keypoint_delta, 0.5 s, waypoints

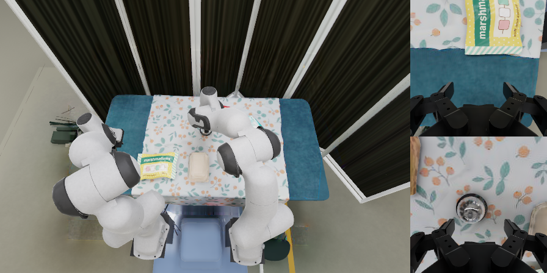R 30 1145 687, -2 100 -1, -1 -1 -100, 85. L -448 1094 489, 13 99 -1, 1 -1 -100, 85. Camera 1237, 2 88 47, 100 -2 0

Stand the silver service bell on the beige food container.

R498524518504499496505500505 L499500502501500495501500504
